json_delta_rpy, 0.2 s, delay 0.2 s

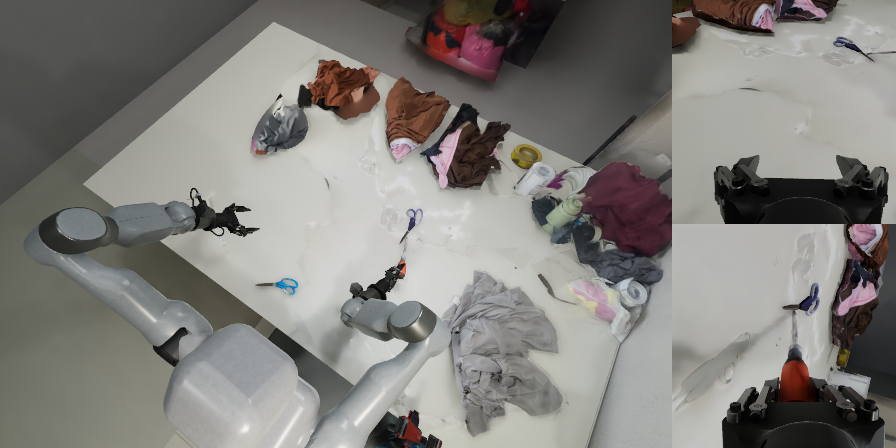R 615 -132 89, 89 -16 -43, 45 13 88, 34. L 418 412 220, 66 -34 -67, -47 -89 0, 88. Camera 120 -162 1367, 36 25 -90, 57 -82 0

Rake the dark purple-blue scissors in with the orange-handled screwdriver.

{"right": {"position": {"x": -15.1, "y": 4.4, "z": -0.1}, "rotation": {"roll": -0.3, "pitch": 0.1, "yaw": 0.4}, "grip": 0.00}, "left": {"grip": 1.00}}
